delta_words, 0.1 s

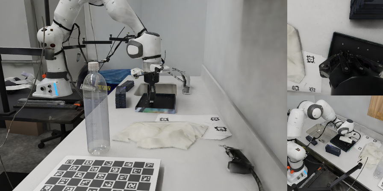R 34 362 1094, -2 100 1, -8 -1 100, 18. Camera 387, 0 28 96, 100 1 0

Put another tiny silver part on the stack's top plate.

R right 4 down 5 near 2 tipnear 1 tipright 1
